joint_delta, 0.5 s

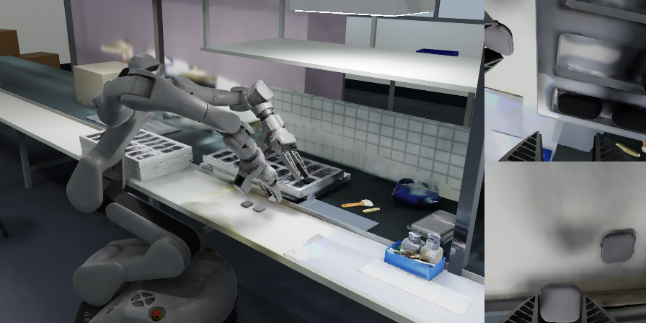R joints 79 -44 -142 -110 -79 24 -18, 518 -20 78, 19 57 -80, -89 44 10, 35. L joints -11 57 52 -123 47 -40 -63, 593 58 141, 62 -34 -70, 29 94 -19, 44. Camera 974 -1606 810, -32 88 -34, 94 34 0

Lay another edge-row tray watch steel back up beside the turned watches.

R500638528543529586531495 L478486563438629451471499
